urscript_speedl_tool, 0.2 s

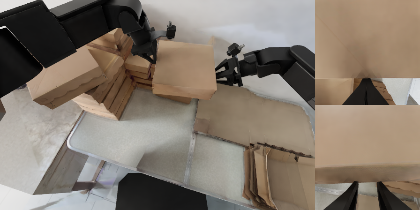R 206 403 355, -82 56 11, 14 1 99, 30. L -15 356 389, 35 94 -4, -10 0 -99, 0. Base. Camera 692, 0 86 50, 100 0 0

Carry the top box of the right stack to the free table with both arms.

speedl(in_tool([0.003, -0.005, 0.001, 0.00, 0.00, 0.00]), a=5) # right
rq_move(177) # right
speedl(in_tool([0.006, 0.004, 0.002, 0.00, -0.01, 0.01]), a=5) # left
rq_move(255) # left
set_base([-0.025, -0.036, 0.10])
